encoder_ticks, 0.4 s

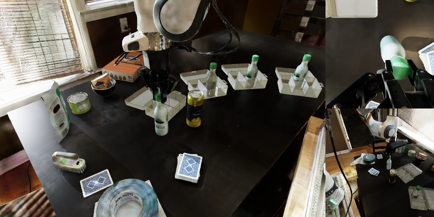R joints -26 19 34 -127 -17 141 -70, 536 72 181, -2 0 -100, -100 -1 2, 28. Camera 195 495 546, 49 -63 -60, -80 -60 -3
1750,2267,2431,598,1858,3656,1248,28

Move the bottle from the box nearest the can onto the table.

1770,2292,2415,596,1825,3694,1278,0
